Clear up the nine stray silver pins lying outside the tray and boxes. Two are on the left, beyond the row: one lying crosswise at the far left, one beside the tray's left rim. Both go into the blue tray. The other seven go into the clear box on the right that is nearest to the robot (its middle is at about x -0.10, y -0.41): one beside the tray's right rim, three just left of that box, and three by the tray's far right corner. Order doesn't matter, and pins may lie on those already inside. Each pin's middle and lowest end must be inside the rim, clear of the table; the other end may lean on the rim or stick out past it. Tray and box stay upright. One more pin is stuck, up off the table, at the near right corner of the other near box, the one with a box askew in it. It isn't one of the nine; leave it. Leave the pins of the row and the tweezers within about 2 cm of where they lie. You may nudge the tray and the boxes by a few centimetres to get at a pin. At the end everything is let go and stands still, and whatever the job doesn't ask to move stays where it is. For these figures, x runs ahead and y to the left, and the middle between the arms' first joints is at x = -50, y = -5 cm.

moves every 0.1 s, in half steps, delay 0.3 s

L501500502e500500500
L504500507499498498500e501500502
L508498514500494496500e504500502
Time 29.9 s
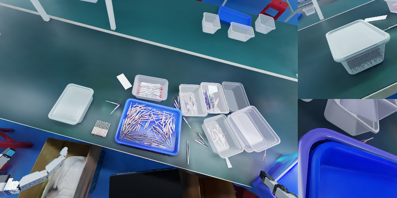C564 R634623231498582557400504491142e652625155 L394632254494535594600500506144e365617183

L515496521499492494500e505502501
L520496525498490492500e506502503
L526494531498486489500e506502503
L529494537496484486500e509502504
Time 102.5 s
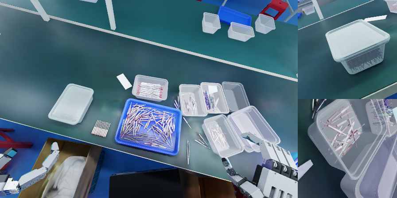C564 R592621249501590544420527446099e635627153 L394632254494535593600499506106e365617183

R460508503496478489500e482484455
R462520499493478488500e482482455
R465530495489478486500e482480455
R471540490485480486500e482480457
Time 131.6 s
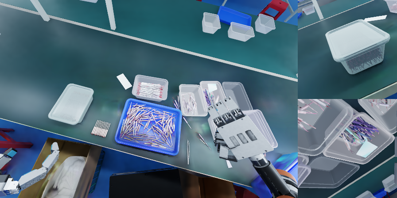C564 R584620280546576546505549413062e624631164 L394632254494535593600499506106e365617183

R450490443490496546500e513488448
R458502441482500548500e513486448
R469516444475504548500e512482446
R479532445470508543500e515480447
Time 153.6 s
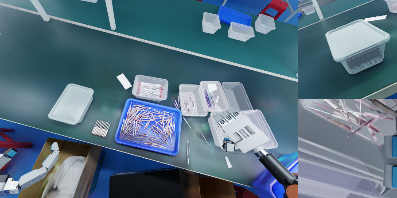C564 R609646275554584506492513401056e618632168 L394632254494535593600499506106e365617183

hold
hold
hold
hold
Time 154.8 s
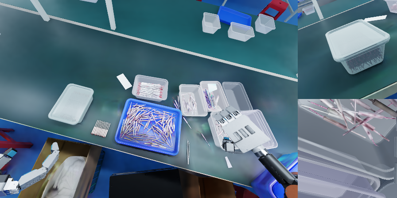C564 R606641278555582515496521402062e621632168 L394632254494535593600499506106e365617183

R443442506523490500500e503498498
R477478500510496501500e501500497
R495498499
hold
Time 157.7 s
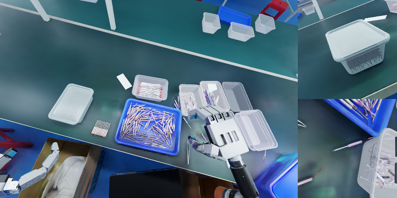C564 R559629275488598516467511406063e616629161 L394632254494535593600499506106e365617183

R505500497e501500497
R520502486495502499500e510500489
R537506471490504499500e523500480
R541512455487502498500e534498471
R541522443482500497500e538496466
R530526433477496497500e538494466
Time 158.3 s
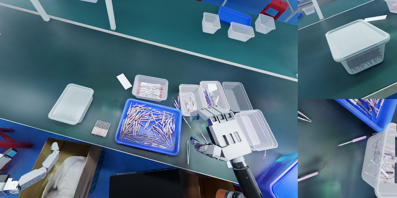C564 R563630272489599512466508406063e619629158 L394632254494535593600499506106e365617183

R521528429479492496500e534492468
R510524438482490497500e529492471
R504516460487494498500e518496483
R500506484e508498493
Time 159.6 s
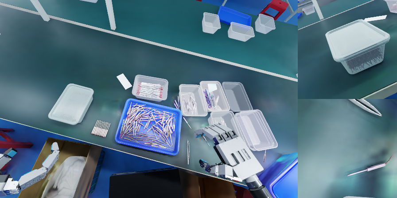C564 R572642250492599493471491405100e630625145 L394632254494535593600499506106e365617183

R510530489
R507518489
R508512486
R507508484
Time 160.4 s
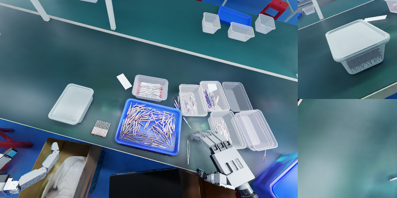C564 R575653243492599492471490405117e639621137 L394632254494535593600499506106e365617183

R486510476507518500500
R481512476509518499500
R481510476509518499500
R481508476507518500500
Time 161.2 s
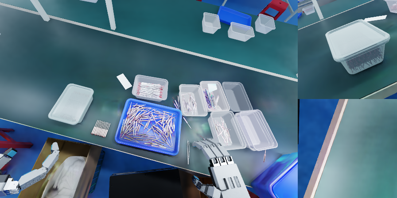C564 R569657234491600504450499414120e634619134 L394632254494535593600499506106e365617183

R478506483503518498500e459504513
R476504484504518500500
R478504483504518500500
R483504487502512499500
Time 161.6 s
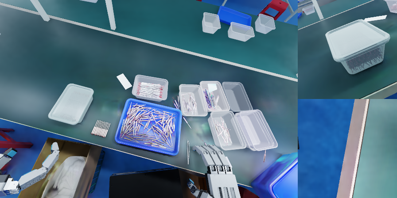C564 R565658230493599510438503422119e625619134 L394632254494535593600499506106e365617183

R486504492500508500500e482508520
R494498497e498512524
R497494499
R500484500
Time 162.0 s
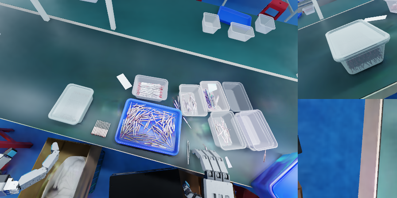C564 R562659227494599511431505428120e619619135 L394632254494535593600499506106e365617183

R500474500
R506456506503494501500e530508508
R513442511505486501500e551514512
R516462516508480502507
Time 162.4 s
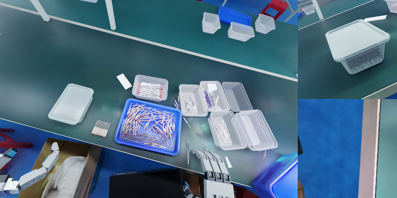C564 R563654227495599512432505427117e622620137 L394632254494535593600499506106e365617183

R522488517508480502507
R515498510504490500500
R506500503
hold
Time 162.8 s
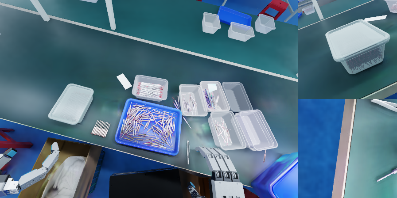C564 R565648230491598515441507419121e629622139 L394632254494535593600499506106e365617183

hold
R510500497497488502500
R519498496490478503500
R525500495489476502495
R525502495490476503495
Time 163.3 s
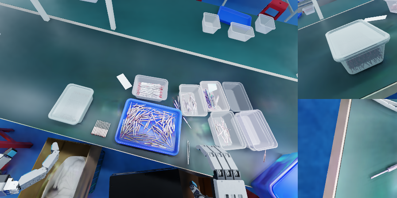C564 R567648230490599513447505415122e638621140 L394632254494535593600499506106e365617183

R525516495490476503500
R523526496489478502500
R516526495496488500500
R506522494
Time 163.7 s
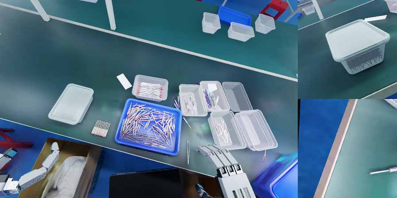C564 R572650229486599502463497407118e651620141 L394632254494535593600499506106e365617183

R502516487
R502510485
R501508483
R501508483
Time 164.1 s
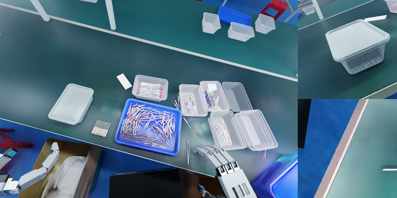C564 R573654227485599501466496406118e658618143 L394632254494535593600499506106e365617183

R502508480
R501508478
R492506479499508498500e472496472
R485504479500516500500e448500463
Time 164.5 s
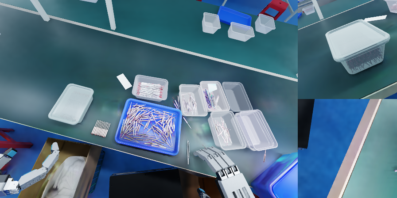C564 R574655223485599501466496406120e657617140 L394632254494535593600499506106e365617183

R480502477498520501500
R478502478500520500500
R469500472501526502500
R463500466499532503500
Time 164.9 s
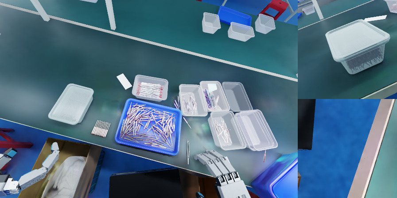C564 R571656219486599503455497411120e647617135 L394632254494535593600499506106e365617183

R458500464500534504500
R457500467502536503500
R469500479501522502500
R483500491501510502500e470506516
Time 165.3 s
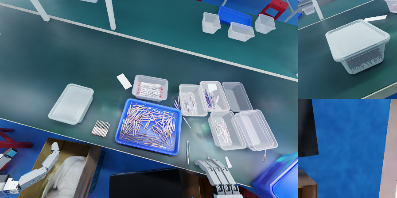C564 R564656212486599508435497424120e631616130 L394632254494535593600499506106e365617183

R494498497e494512517
R496494500
R500482500
R500472500
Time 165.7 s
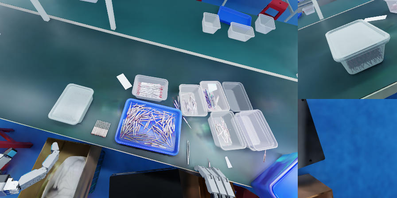C564 R561656210486599510429497430120e621616130 L394632254494535593600499506106e365617183

R530468519502488496487
R562464538505478492487e603520518
R580480545508476490491e626518532
R582494549510474489492
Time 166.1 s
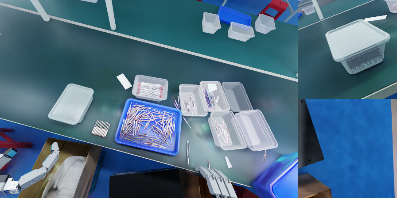C564 R563651212487599509432498427106e627616132 L394632254494535593600499506106e365617183

R586510551509474488479
R583520551509474488484
R550514529505486492500
R514504508
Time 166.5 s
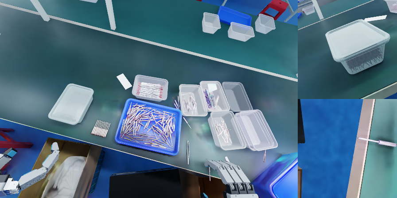C564 R580649222492599513447507415081e649618137 L394632254494535593600499506106e365617183

hold
hold
R501502502
hold
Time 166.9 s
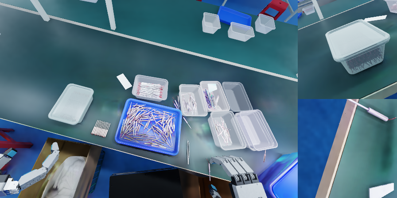C564 R586651225494599515453510413075e661616142 L394632254494535593600499506106e365617183

R501504502
R499504503
R500504504
R502504503
R501504502
R501504502
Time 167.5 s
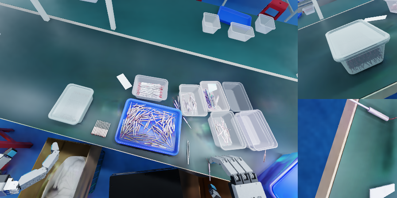C564 R586652226494599515453510413075e661617142 L394632254494535593600499506106e365617183

R499504503
R500506504
R502506503500502500500
R501504502e492500495
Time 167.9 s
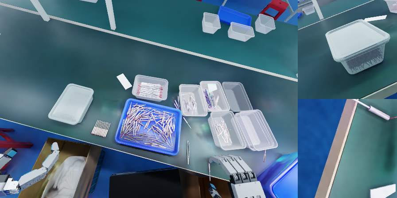C564 R586653226494599515453510413075e661617143 L394632254494535593600499506106e365617183

R499504503
R501504502
R501504502
R501504502
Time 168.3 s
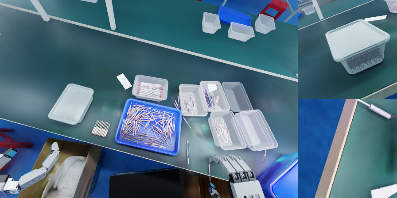C564 R586654227494599515452510413075e660617143 L394632254494535593600499506106e365617183

R500504500
R500504500
R500506500
hold
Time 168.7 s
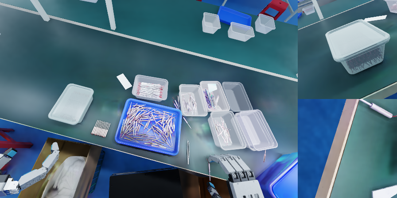C564 R586654227494599515452510413075e660617143 L394632254494535593600499506106e365617183

R500502500
R500504500
R500504500
R501504502
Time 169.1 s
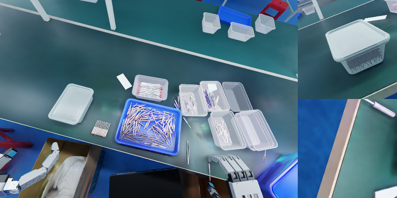C564 R586655227494599515452510413075e660617143 L394632254494535593600499506106e365617183

R501504502
R500504500
R500504500
R500504500
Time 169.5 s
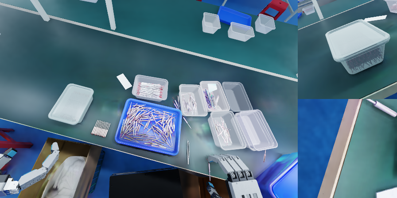C564 R586656227494599515452510413075e660618143 L394632254494535593600499506106e365617183

R500504500
R498504501
R498504501
R500500500
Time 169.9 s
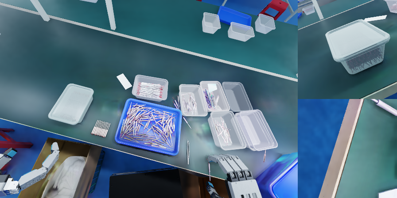C564 R586657227494599515452510413075e660618143 L394632254494535593600499506106e365617183

hold
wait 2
R500500500500500500478
R500500500500500500478
R500502500500500500490
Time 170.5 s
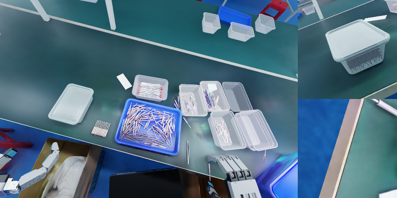C564 R586657227494599515452510413075e660618143 L394632254494535593600499506106e365617183

R500504500500500500493
hold
R500502500500500500506
R500494500
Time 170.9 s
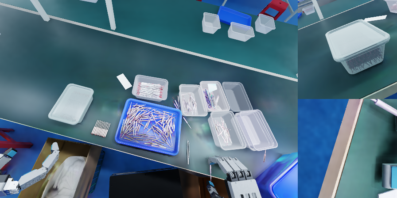C564 R586657227494599515452511413045e660618144 L394632254494535593600499506106e365617183

R500492500
R500484500
R500476500
R465454484
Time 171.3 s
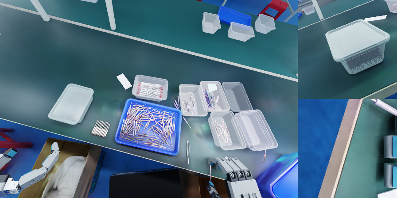C564 R586656227494599515452511413048e659618143 L394632254494535593600499506106e365617183

R427434467
R447458478
R485490495
hold
